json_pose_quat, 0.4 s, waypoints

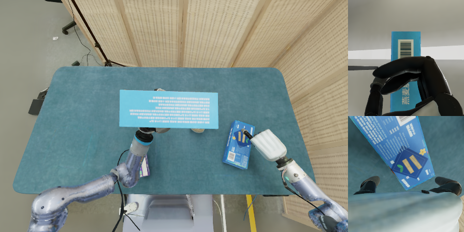R 411 -362 114, 37 -4 -93, 68 69 24, 97, tips 2 77 130, -8 162 133, -17 81 89, -32 82 77, -48 76 69. L 403 -5 420, -33 -43 84, 93 0 37, 49, tips 11 90 122, 30 135 142, 39 79 103, 47 79 80, 67 76 77. Camera 268 -17 741, 36 0 -93, 2 -100 1
{"right": {"position": [0.411, -0.362, 0.114], "rotation": [0.179, 0.387, 0.903, 0.057], "gripper": 0.097, "thumb": [0.002, 0.077, 0.130], "index": [-0.008, 0.162, 0.133], "middle": [-0.017, 0.081, 0.089], "ring": [-0.032, 0.082, 0.077], "little": [-0.048, 0.076, 0.069]}, "left": {"position": [0.403, -0.005, 0.420], "rotation": [0.706, 0.281, 0.022, -0.650], "gripper": 0.049, "thumb": [0.011, 0.090, 0.122], "index": [0.030, 0.135, 0.142], "middle": [0.039, 0.079, 0.103], "ring": [0.047, 0.079, 0.080], "little": [0.067, 0.076, 0.077]}}

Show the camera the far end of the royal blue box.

{"right": {"position": [0.410, -0.363, 0.102], "rotation": [0.179, 0.388, 0.902, 0.056], "gripper": 0.103, "thumb": [0.002, 0.078, 0.130], "index": [-0.008, 0.161, 0.133]}, "left": {"position": [0.403, -0.004, 0.423], "rotation": [0.706, 0.281, 0.018, -0.650], "gripper": 0.019}}
